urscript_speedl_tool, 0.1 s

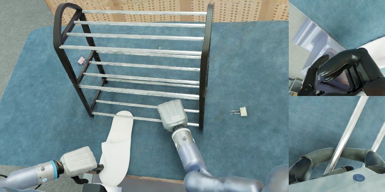R -72 851 384, -31 94 11, -25 -20 95, 0, tips 10 108 101, 0 115 134, -12 84 85, -29 82 72, -45 83 62. L -336 879 208, 16 93 -34, 78 9 62, 36, tips -5 90 121, 9 122 145, 21 81 96, 34 87 76, 51 86 67. Camera 893, -14 85 50, 99 17 0

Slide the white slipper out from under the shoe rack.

speedl(in_tool([0.000, 0.000, 0.000, 0.00, 0.00, 0.00]), a=5) # right
rq_move(255) # right
set_thumb([0.000, 0.000, 0.000]) # right
set_index([0.000, 0.000, 0.000]) # right
set_middle([0.000, 0.000, 0.000]) # right
set_ring([0.000, 0.000, 0.000]) # right
set_little([0.000, 0.000, 0.000]) # right
speedl(in_tool([-0.045, 0.116, 0.007, 0.08, 0.05, 0.15]), a=5) # left
rq_move(140) # left
set_thumb([0.000, 0.000, 0.000]) # left
set_index([0.000, 0.000, 0.000]) # left
set_middle([0.000, 0.000, 0.000]) # left
set_ring([0.000, 0.000, 0.000]) # left
set_little([0.000, 0.000, 0.000]) # left
